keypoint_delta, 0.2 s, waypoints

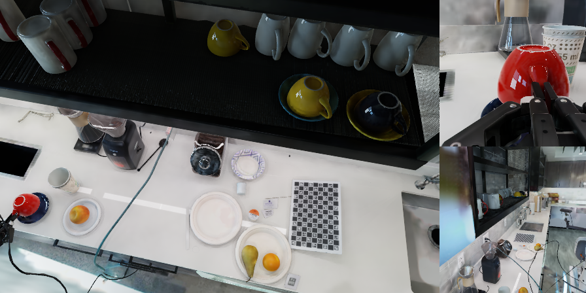R -835 1116 284, 44 1 90, 90 0 -44, 7. Camera 1199, -1 88 47, 100 1 0

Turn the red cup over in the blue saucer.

R500501500507496496494503502
